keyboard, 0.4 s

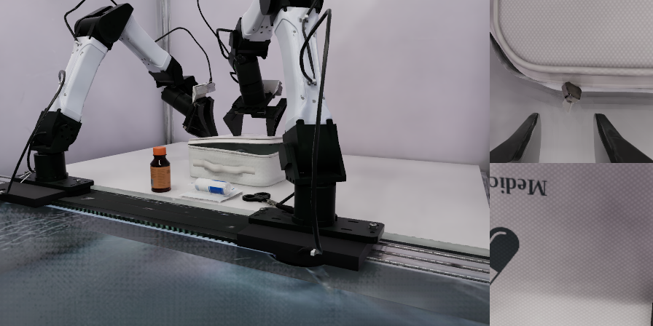R 27 129 1015, 21 89 41, 88 0 -47, 85. L -94 148 1178, 80 50 -34, -47 17 -86, 27. Camera 237, 0 19 98, 100 0 0

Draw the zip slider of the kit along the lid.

L> d1 s1
